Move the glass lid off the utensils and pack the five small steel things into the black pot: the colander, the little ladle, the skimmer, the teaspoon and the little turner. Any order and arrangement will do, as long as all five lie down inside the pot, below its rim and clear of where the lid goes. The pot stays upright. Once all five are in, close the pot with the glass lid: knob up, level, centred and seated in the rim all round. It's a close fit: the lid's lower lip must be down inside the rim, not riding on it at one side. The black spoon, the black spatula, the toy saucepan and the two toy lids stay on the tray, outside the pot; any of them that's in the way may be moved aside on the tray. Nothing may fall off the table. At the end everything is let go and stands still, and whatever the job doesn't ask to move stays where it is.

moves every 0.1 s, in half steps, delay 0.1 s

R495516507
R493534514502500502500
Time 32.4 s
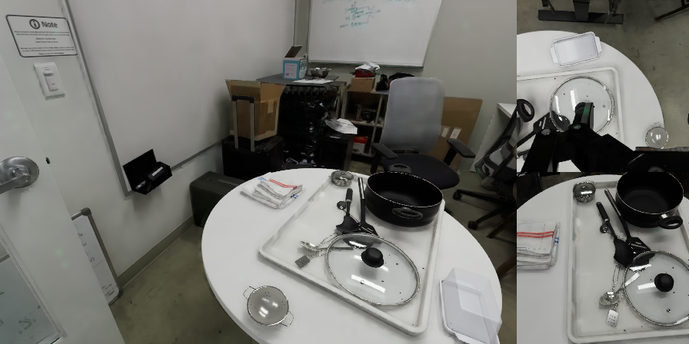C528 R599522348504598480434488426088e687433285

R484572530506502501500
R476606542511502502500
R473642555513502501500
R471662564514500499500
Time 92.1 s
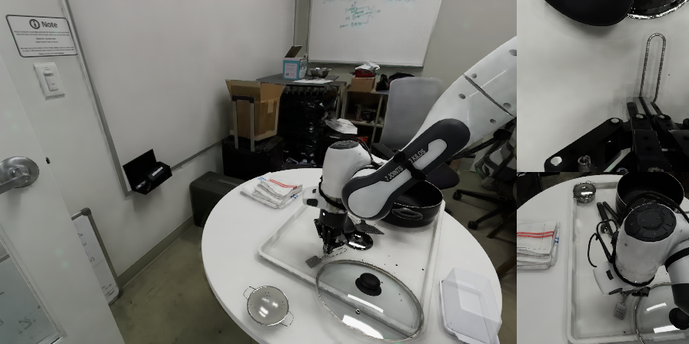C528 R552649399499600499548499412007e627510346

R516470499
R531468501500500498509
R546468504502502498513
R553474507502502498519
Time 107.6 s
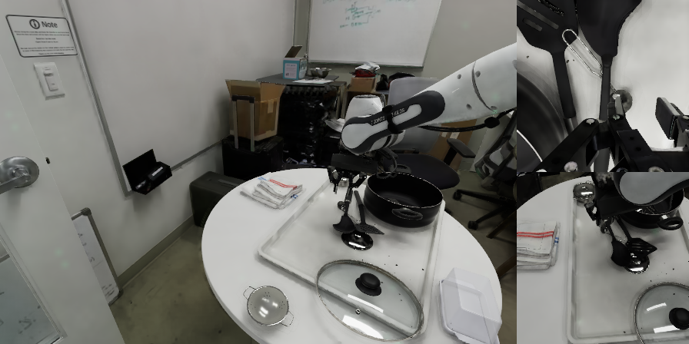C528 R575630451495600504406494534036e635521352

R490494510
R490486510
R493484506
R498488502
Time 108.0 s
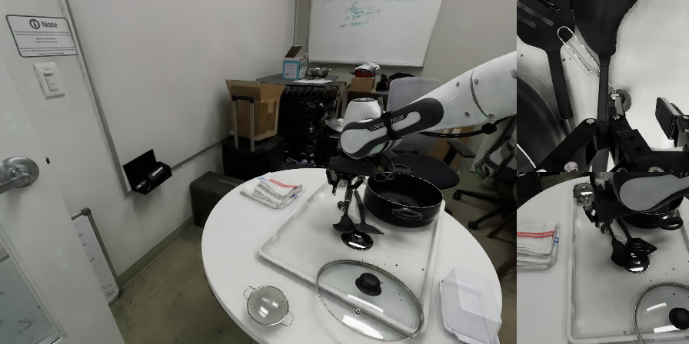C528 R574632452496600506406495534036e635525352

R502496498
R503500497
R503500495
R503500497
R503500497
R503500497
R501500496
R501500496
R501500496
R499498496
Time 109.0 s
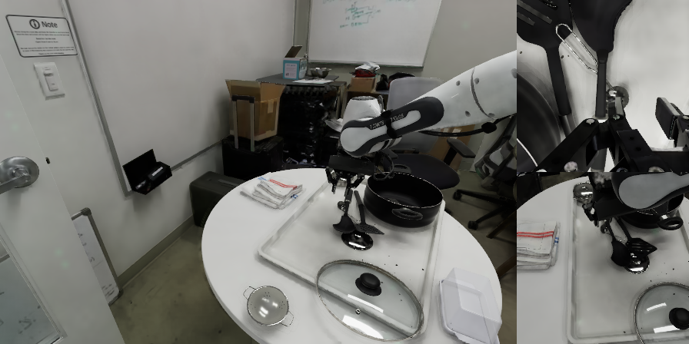C528 R574631453496600506406494534036e635525352

R499498496
R498496498
R498496498
R498496498
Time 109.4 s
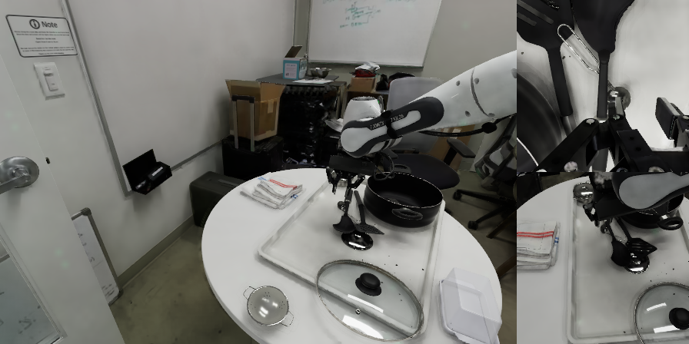C528 R574631453496600506406495534036e635524352

R498498498
hold
hold
hold
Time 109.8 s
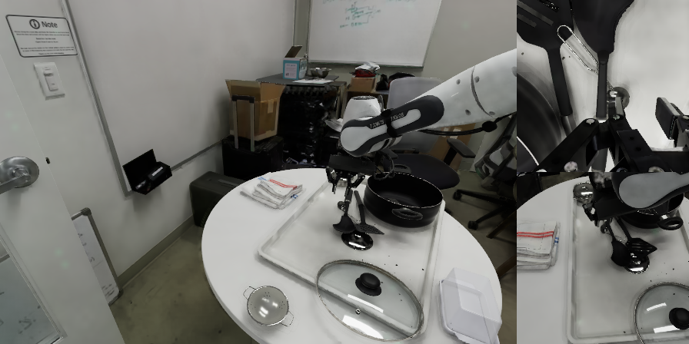C528 R574630452496600506406495534036e635524352

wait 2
R505512493498502500500
R509526486496504501500
R515542476494506499500
R518554471494506499500
R517556474494506499500
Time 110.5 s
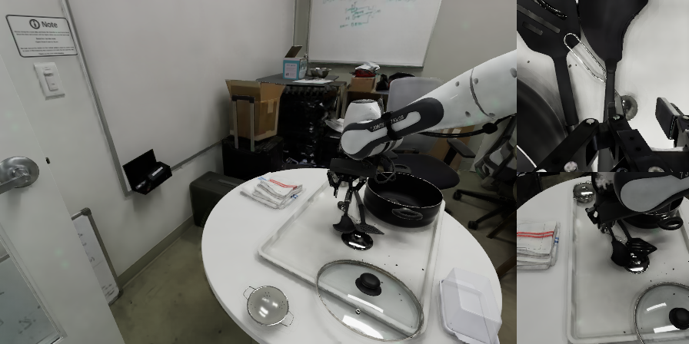C528 R576634449498600503406497535036e635524352

R516556478496506499500
R511548485
R508544490
R503536497502504502500
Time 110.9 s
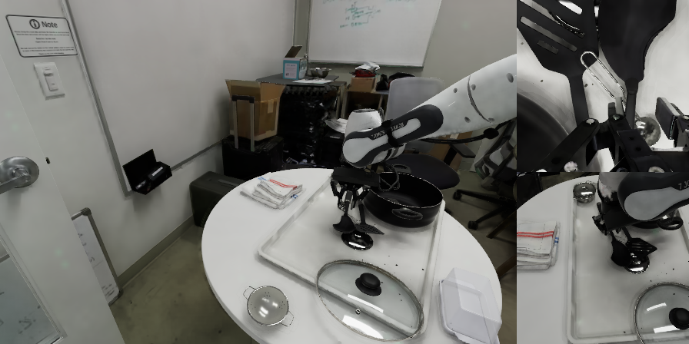C528 R579640445500600499407500536036e634524352

R500528500
R497522505
R495518507
R496516509
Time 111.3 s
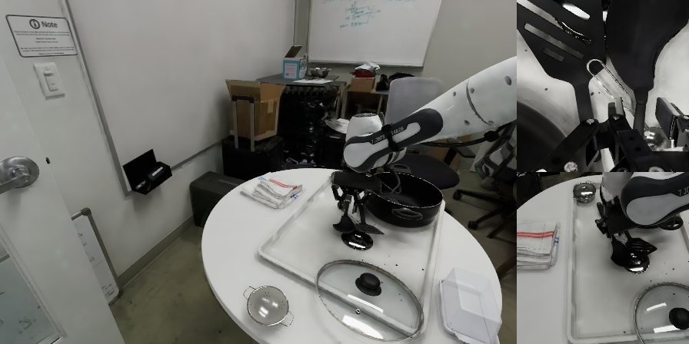C528 R580643443500600498407501536036e634525352

R494516510
R494514510503504503464
R494514510503504503464
R494514511503504503467
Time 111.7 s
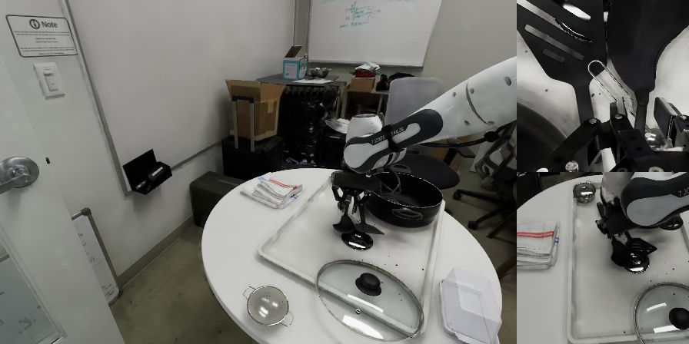C528 R580643443500600498407501536028e634525352

R494512511503504503476
R494510510503502503486
R497514507500502502494
R499514504
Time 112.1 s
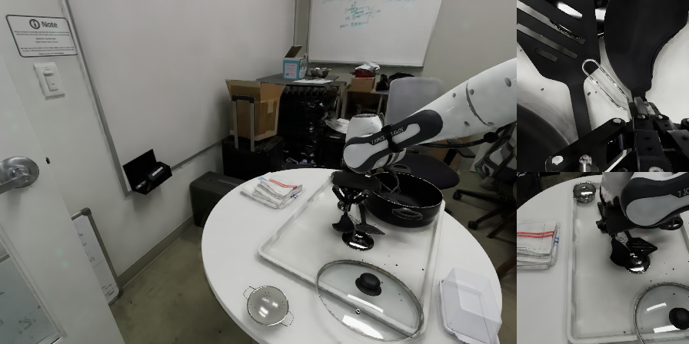C528 R579643444499600499407500537000e634525352

R502514502
R503514497
R507514494
R507514492
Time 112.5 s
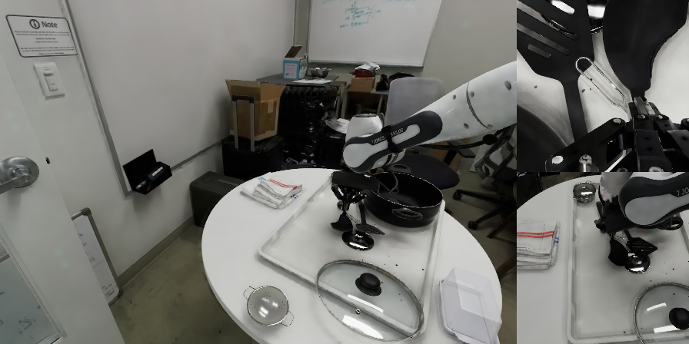C528 R578643445498600500407498537000e635527352

R508514492
R508514492
R508514492
R508514490
R508514490
R508514490
R508514490
R508514490
R508514490
R508514490
R508514490
R508514490
R508514490
R508514490
R508514490
R505504495
R502494498499500496500
R501486504500500498517
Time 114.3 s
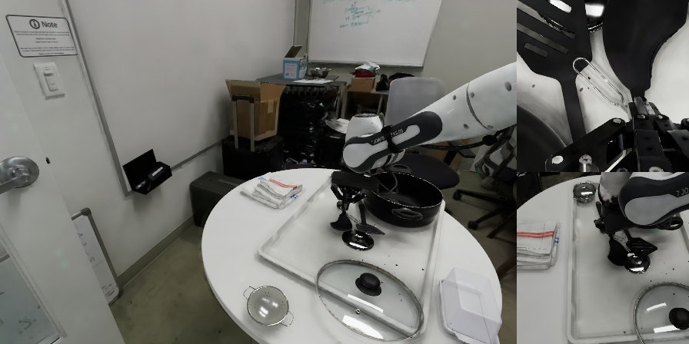C528 R578643446498600500407498537000e635528352

R498478509500500498517
R499476513502500498535
R500474518502500498526
R501476514500500498518
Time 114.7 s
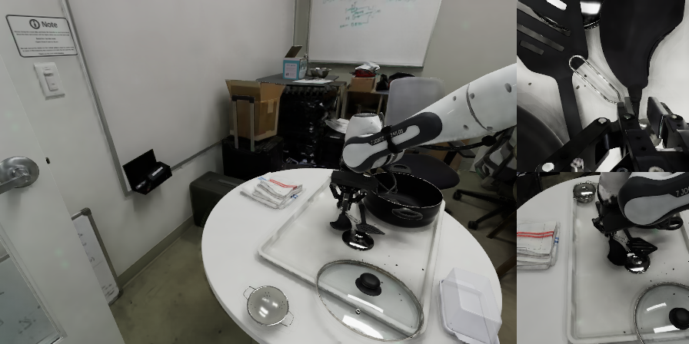C528 R577643447497600501407497538024e636529352

R502478510500500498509
R503480503
R504482499
R502480500
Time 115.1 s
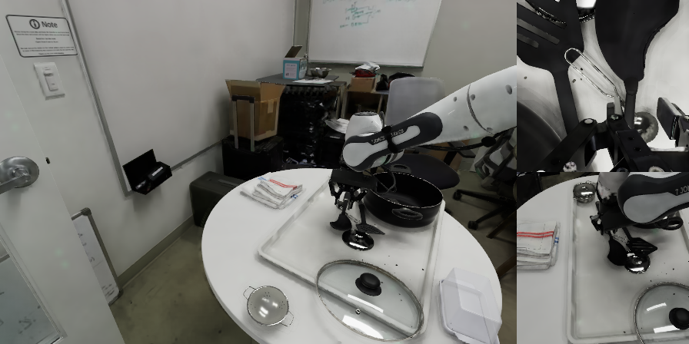C528 R577642448496600503408496538038e636530352

R502480500
R503482497
R503484497
R503488495
R503492495
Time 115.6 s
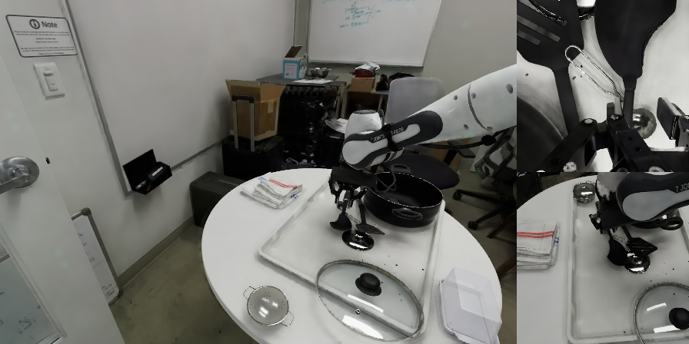C528 R577641449497600502407496538038e636529352

R501494496
R501496496
R503500495
R503502497
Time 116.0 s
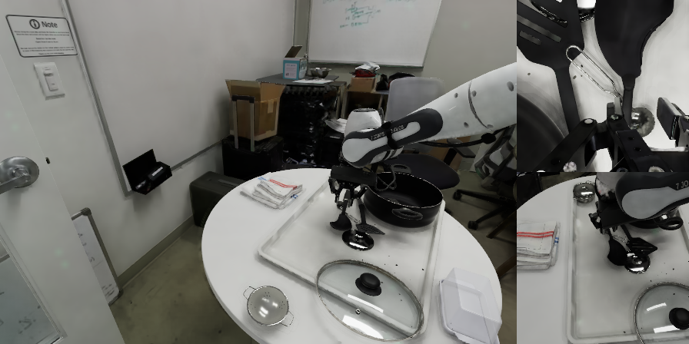C528 R577640449497600502407497538038e636529352

R505502497
R504502499
hold
hold
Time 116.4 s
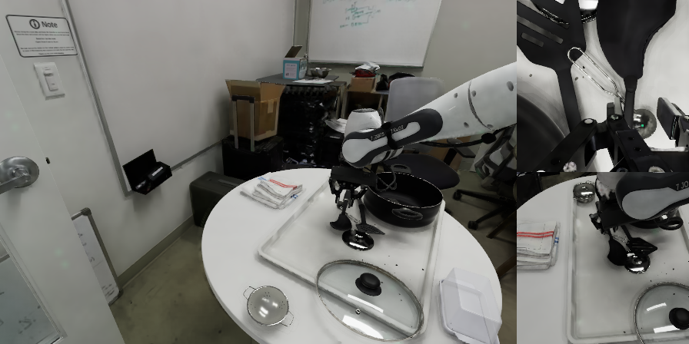C528 R578640448498600501407497538038e636529352

hold
R502504502505500495500
R505510503508502492500
R507518503512504491500
R505522503514504491500
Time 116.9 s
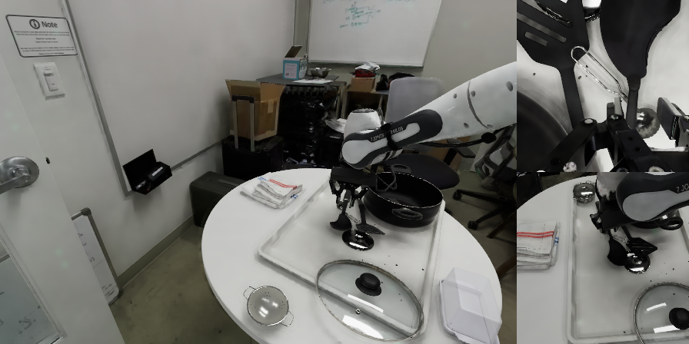C528 R578640448500600502408499538038e635528352

R503524503511502495500
R501524504508500498500
R499522506506500501500
R500522508506500501500
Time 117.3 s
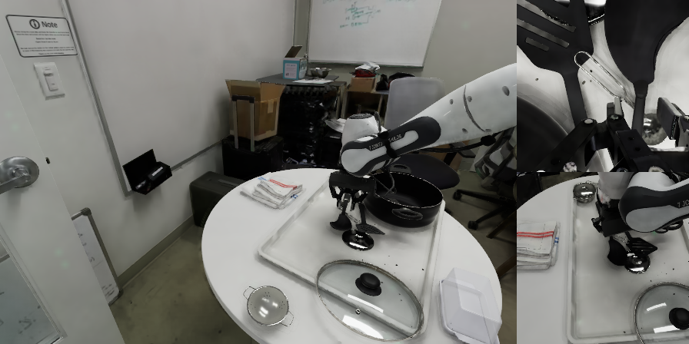C528 R579643447504600505408502540038e633528350

R498520511507500503500
R494518511507498503500
R494518510507498503462
R492516510507498503462
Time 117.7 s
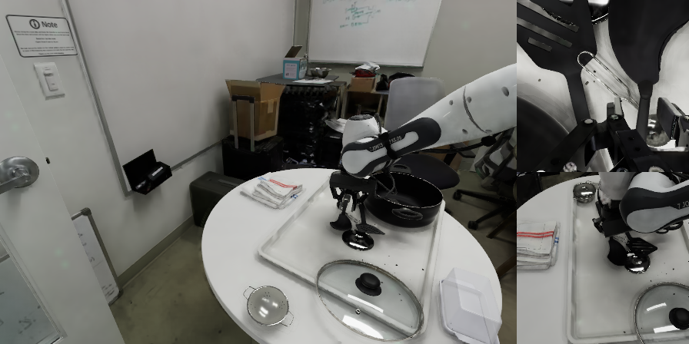C528 R580643447505600505408502540037e633528350

R492516510507498503465
R492516510507498503474
R493514508505498503484
R495512505502500502490
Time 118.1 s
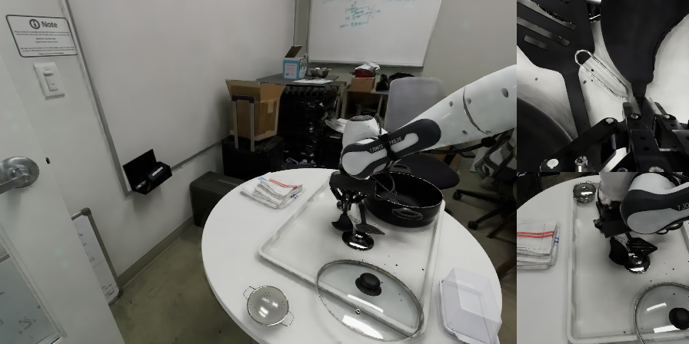C528 R580644447504600507408501540010e633528350

R497512505502500502490
R497512503502500502491
R497512503
R498512500
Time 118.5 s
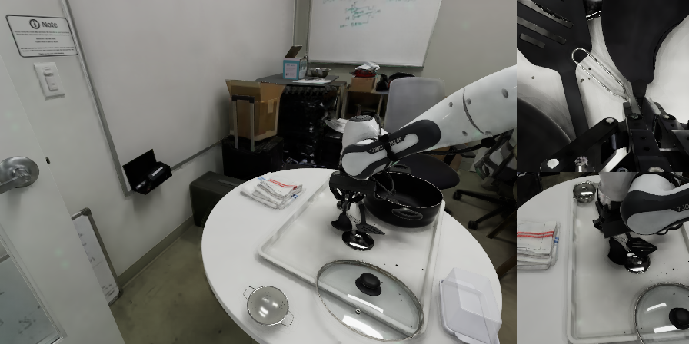C528 R579644448504600508408501540010e633529350

R498512500
R500512500
R500512500
R500512500
R500512498
R502512498
R502512498
R502512498
R502512498
R502512498
R502512498
R502512498
R502512498
R502512498
R502512498
R497498505
R492482512502500502491
R486462521505500503491
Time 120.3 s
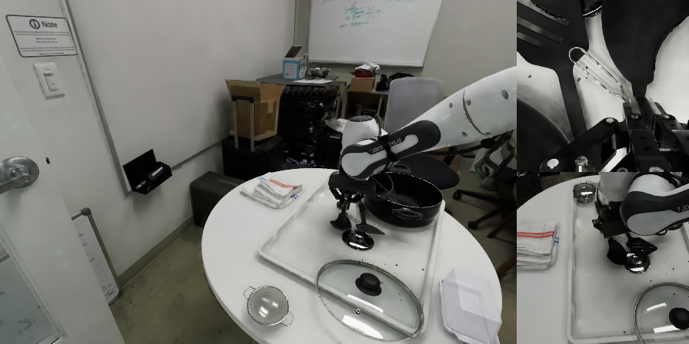C528 R579644448504600509408500539010e633529350

R482442531505500505491
R470432521505500505491
R459428507503498505491
R439440473501496504491
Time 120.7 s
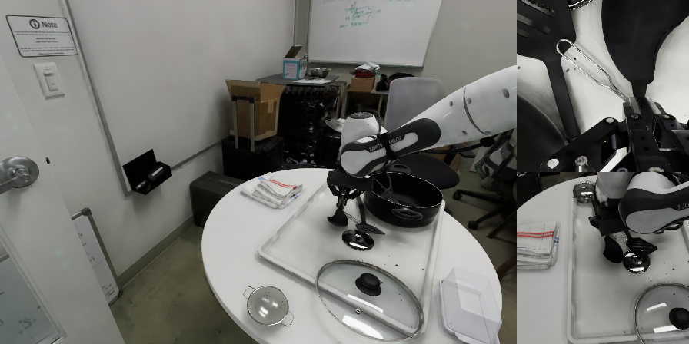C528 R576640451501599512408496539010e633529350

R421454440498494500491
R407466412498492498491
R401474395496490499491
R403474392496490499491
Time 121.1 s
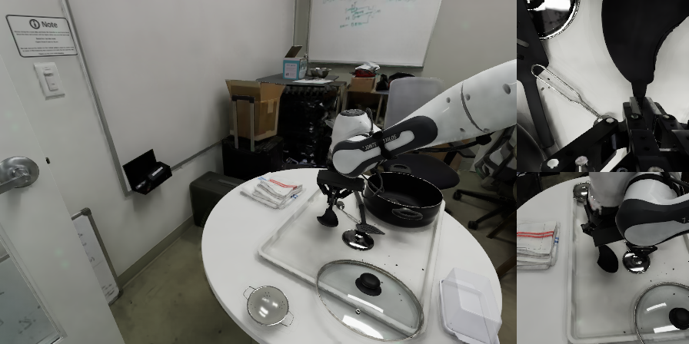C528 R564637445499599514406494535010e629527347

R409472393496490499491
R414470400496490499491
R420468405494492499491
R439476419494494499491
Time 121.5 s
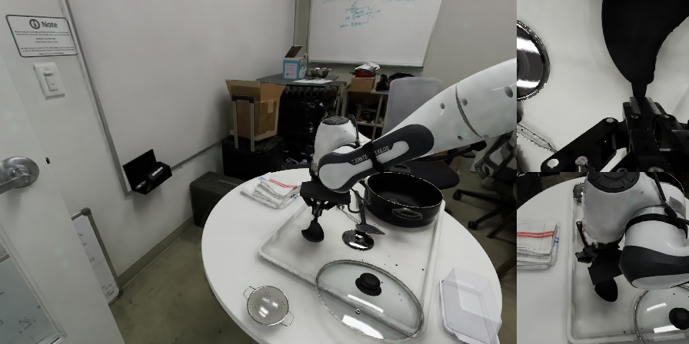C528 R549638431499599514405494530010e622525340

R458484431493496497491
R493502448491498496491
R516518460490500494491
R527522472490500492491
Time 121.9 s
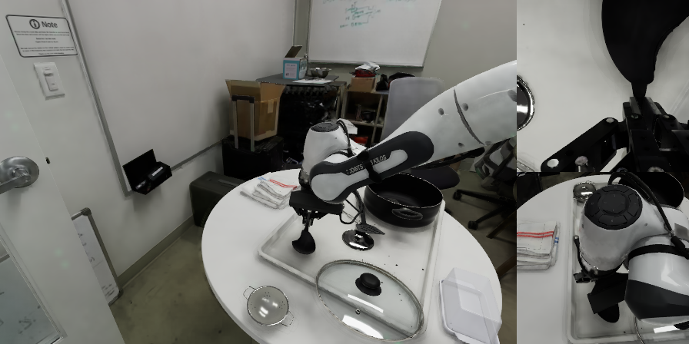C528 R540640420499599513404495526010e619525335

R528522477490500494491
R520512481491500496491
R515504482491500498491
R513502483491500498491
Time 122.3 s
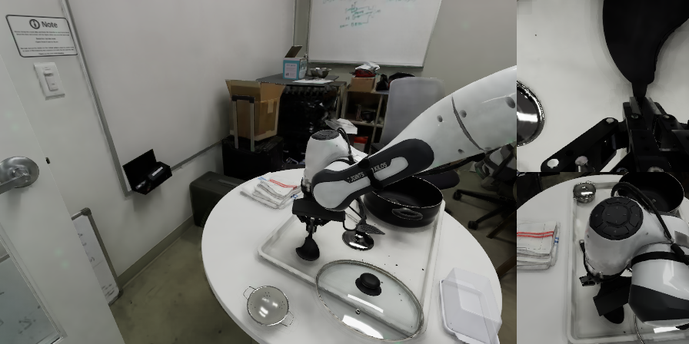C528 R543644418501599512403498526010e618526335

R513502483491500498491
R513502483491500498523
R513502483491500498523
R513502483491500498522
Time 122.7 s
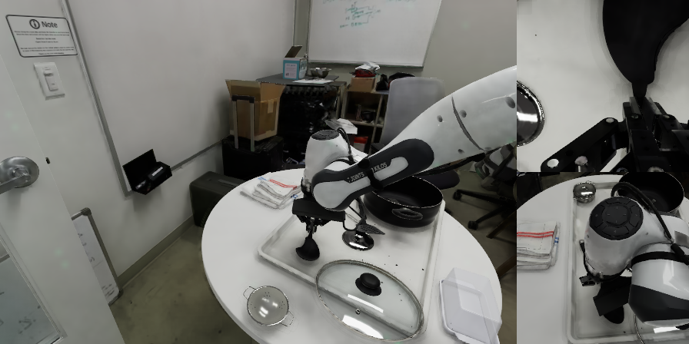C528 R543644417501599512404498526011e618526335

R513502485493500497520
R507490494495500497511
R500482500
R496480501
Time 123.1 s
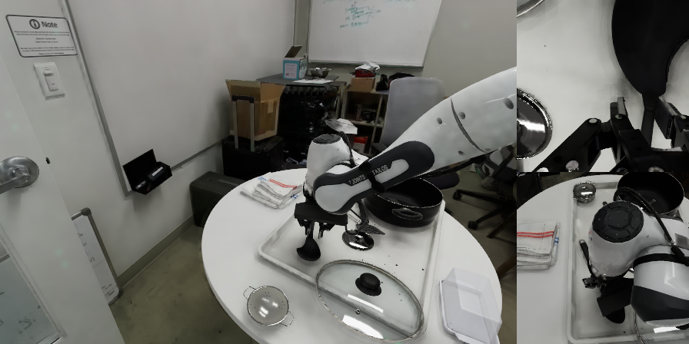C528 R545647415502600509404500527032e619526335

R496482501
R496488501
R500496500
hold
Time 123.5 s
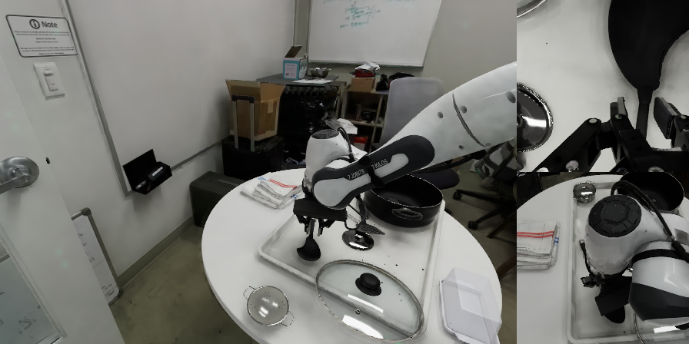C528 R544644415503600508404500527032e618525335

R502504500
R502504500
R500504500
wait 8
R500484500
R498464500
R501424504
R503388505502498502500
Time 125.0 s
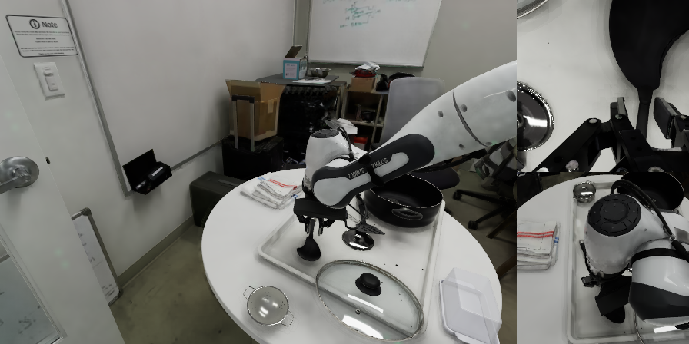C528 R544643416503600508404500527032e618523336

R519382531506490501500
R536390553510482500500
R564426594518472498509
R581458627522464497509
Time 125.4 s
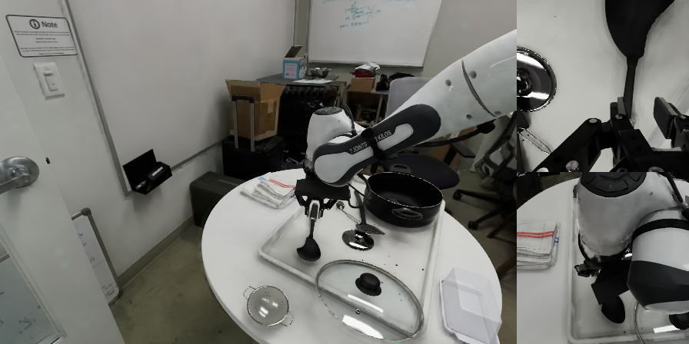C528 R545628421501599511402499521034e619513336

R591482652526460496512
R592492666528456496505
R582494668530456495509
R567496665532456495505
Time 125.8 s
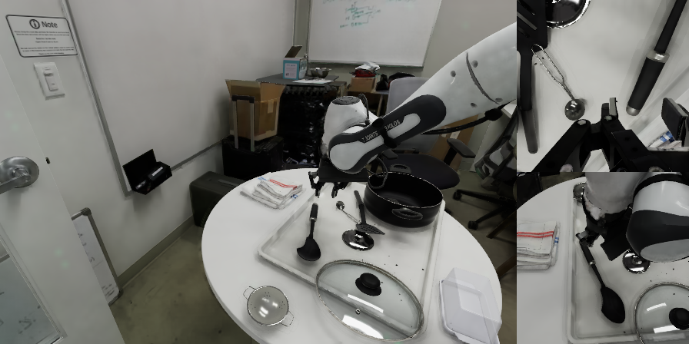C528 R557625439501598521400500504047e623510342

R550506645528460496507
R537518623524466497500
R524540581518474496500
R512558546512480497500
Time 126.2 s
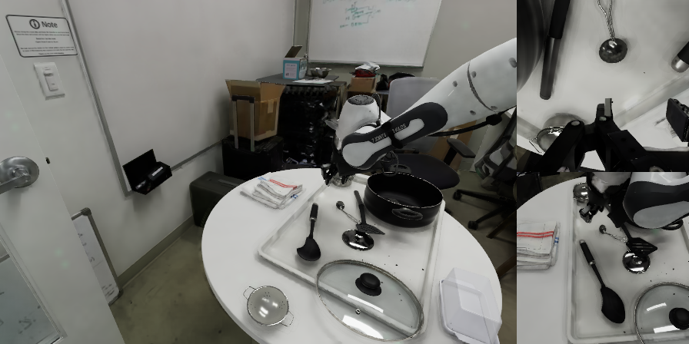C528 R571624460501595531401506485055e630517349

R498556521508486500500
R490546508504490501500
R483524508505494503500
R482506512505496505500
